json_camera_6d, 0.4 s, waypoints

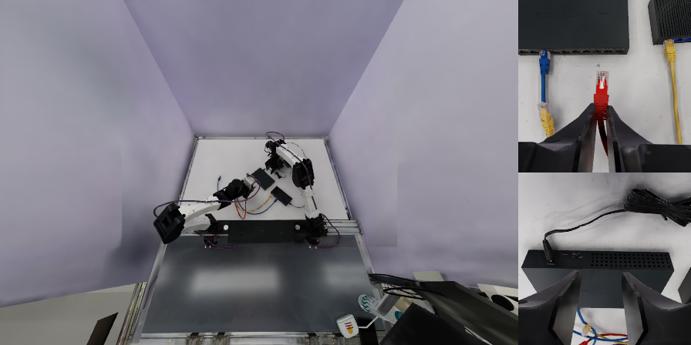R 81 -14 1058, 0 51 86, 68 63 -38, 36. L -47 107 933, 65 -23 72, 67 63 -40, 10. Camera 954, -1 -52 -86
{"right": {"position": [0.081, -0.014, 1.058], "rotation": [0.733, -0.584, 0.347, 0.680, 0.628, -0.379], "gripper": 0.036}, "left": {"position": [-0.047, 0.107, 0.933], "rotation": [0.364, -0.742, -0.564, 0.667, 0.630, -0.398], "gripper": 0.010}}

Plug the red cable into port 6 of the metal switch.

{"right": {"position": [0.082, -0.015, 1.058], "rotation": [0.735, -0.586, 0.340, 0.678, 0.631, -0.378], "gripper": 0.036}, "left": {"position": [-0.059, 0.092, 0.975], "rotation": [0.334, -0.718, -0.611, 0.658, 0.641, -0.394], "gripper": 0.000}}
